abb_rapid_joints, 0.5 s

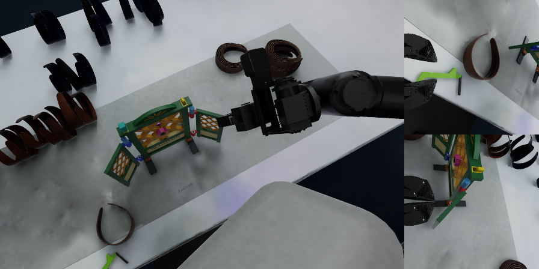R joints -59 -74 63 -137 -139 20 -61, 402 -154 265, 46 26 -85, 2 -96 -28, 0. L joints -44 101 -112 -101 41 -32 -19, 199 381 64, 36 -60 -71, -85 -53 2, 29. Camera 165 21 872, 34 -17 -93, -44 -90 0
T_ROB_R: MoveAbsJ [-59.5,-74.3,63.2,-137.1,-139.5,19.9,-60.8], vmax, fine, tool0;
T_ROB_R: g_MoveTo 0.0;
T_ROB_L: MoveAbsJ [-43.5,101.1,-111.8,-100.8,41.4,-32.2,-18.7], vmax, fine, tool0;
T_ROB_L: g_MoveTo 28.6;

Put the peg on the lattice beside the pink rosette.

T_ROB_L: MoveAbsJ [-42.8,97.3,-114.2,-94.1,39.3,-37.6,-17.9], vmax, fine, tool0;
T_ROB_L: g_MoveTo 29.0;
